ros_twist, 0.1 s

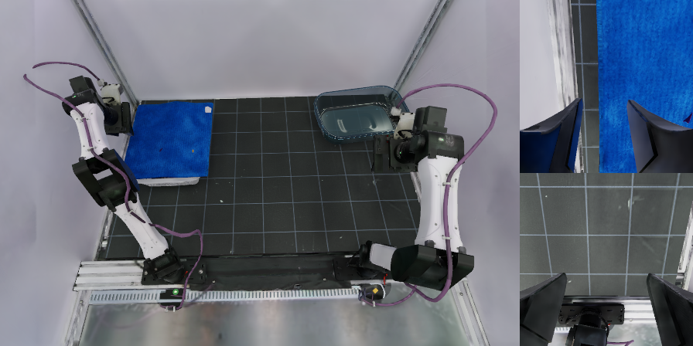R 239 -353 240, 49 0 -87, 0 -100 1, 86. L 446 494 175, 51 -1 -86, 1 -100 2, 48. Camera -179 24 954, 50 0 -87, -2 -100 -1

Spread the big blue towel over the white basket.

right_twist: {linear: {x: 0.000, y: 0.000, z: 0.000}, angular: {x: 0.00, y: 0.00, z: 0.00}}
right_gripper: {position: 0.086}
left_twist: {linear: {x: -0.139, y: -0.075, z: 0.019}, angular: {x: -0.01, y: 0.03, z: 0.00}}
left_gripper: {position: 0.050}
